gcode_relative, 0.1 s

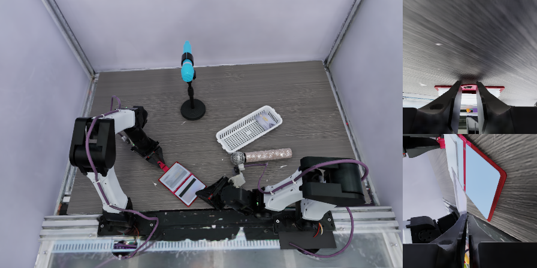R 94 44 50, 55 69 -48, -30 -37 -88, 0. L 232 208 13, -23 -24 -94, 75 -66 -1, 19. Camera -196 -2 953, 51 4 -86, -1 -100 -5

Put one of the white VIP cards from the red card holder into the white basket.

T1 G91 G1 X0.3 Y0.1 Z-0.5 A0.0 B0.0 C0.0 S0.3
T2 G91 G1 X0.0 Y0.0 Z0.0 A0.0 B0.0 C0.0 S0.0
